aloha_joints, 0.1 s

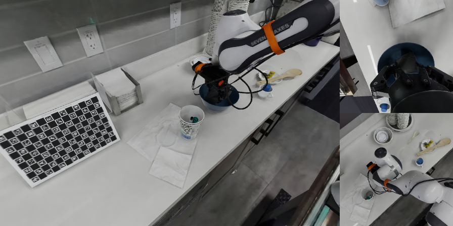R joints 30 21 -23 -117 10 134 98, 583 83 48, -3 -1 -100, 100 -9 -3, 55. Camera 268 600 567, 52 -42 -74, -63 -78 0
[0.531, 0.366, -0.405, -2.037, 0.174, 2.342, 1.704, 0.63]

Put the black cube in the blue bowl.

[0.527, 0.365, -0.401, -2.070, 0.187, 2.401, 1.684, 0.18]
